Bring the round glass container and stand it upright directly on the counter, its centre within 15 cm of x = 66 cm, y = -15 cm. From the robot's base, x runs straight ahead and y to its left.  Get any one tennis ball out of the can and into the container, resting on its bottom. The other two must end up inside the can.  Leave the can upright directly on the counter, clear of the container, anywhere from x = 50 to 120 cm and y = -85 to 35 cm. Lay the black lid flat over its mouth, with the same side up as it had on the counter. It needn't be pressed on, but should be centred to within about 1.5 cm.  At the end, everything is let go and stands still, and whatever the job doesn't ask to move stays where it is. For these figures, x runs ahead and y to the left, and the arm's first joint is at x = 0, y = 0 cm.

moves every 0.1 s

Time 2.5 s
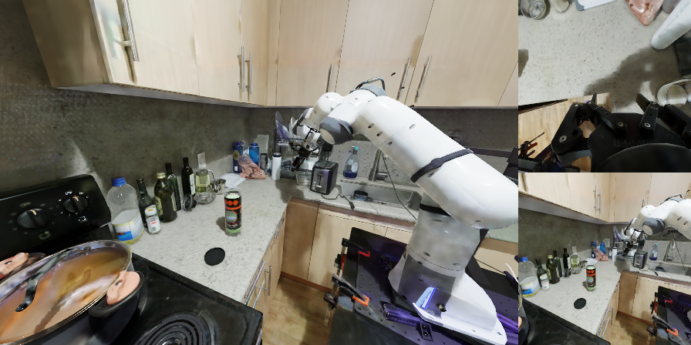C519 R565588517465593510555512583087e579500394

R564505595513537486500e496577534
R549507584513532487500e500577531
R530511571512526488500e503575526
R514515559511521489500e506570522
R503519547509516491500e509563518
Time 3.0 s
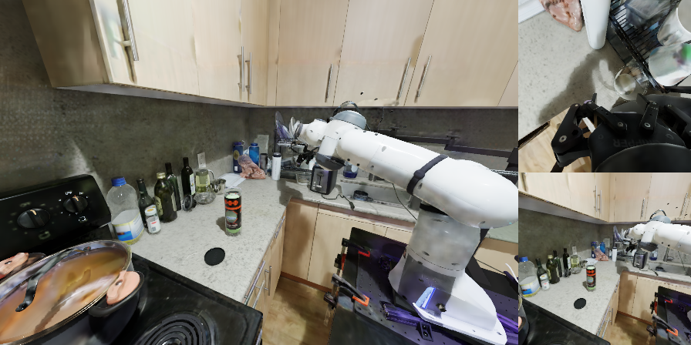C519 R583588543486593535582491556087e577521402

R496521538507513493500e511554515
R493521530506509495500e513544513
R493518523505507496500e514533511
R495513517503504498500e513523509
R496507513502503500500e512513508
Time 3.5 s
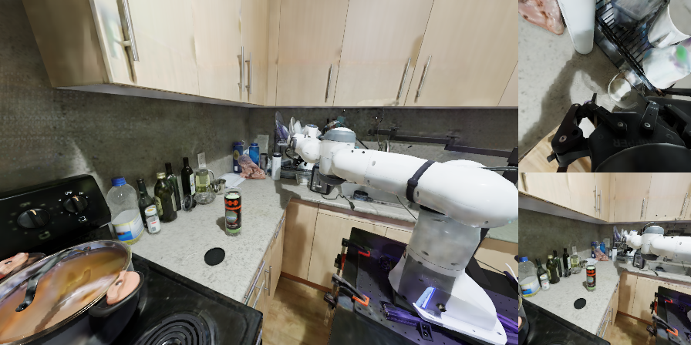C519 R581594550497591541586481547087e577535404

R497502510
R498499509
R497498508
R497498508
R498499507
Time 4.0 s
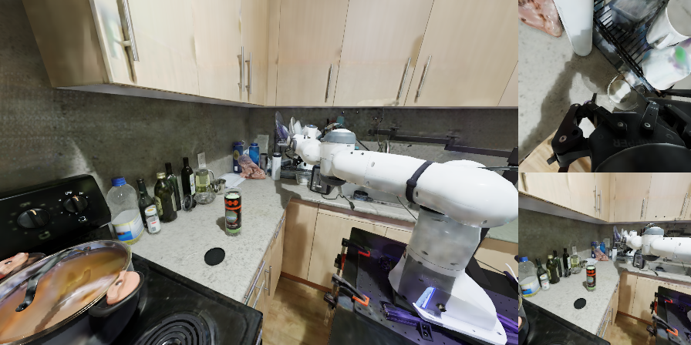C519 R581594552497591542587481546087e579536405

R499501505
R499501502
R499501500
hold
hold
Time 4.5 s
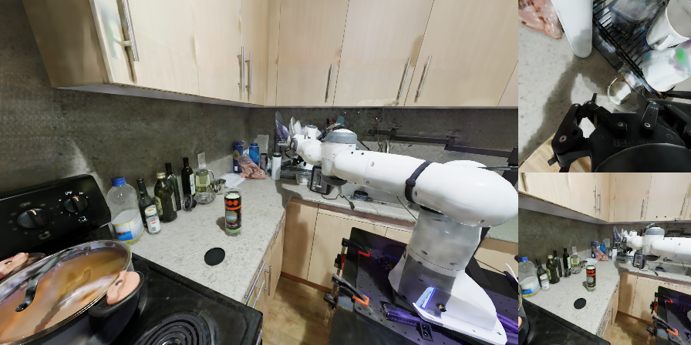C519 R581594553496591542587482546087e580537406

hold
hold
hold
R500508498499500499483
R499517498498500499483
R498528498497500498464
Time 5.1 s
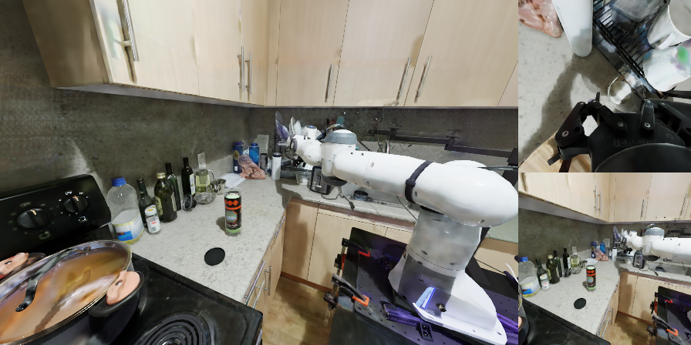C519 R580596553497591542587482546072e581538406

R497537498496500498474
R499539501497500498474e516507509
R502536505498499499481e519505511
R502526506499499500491
R500516506
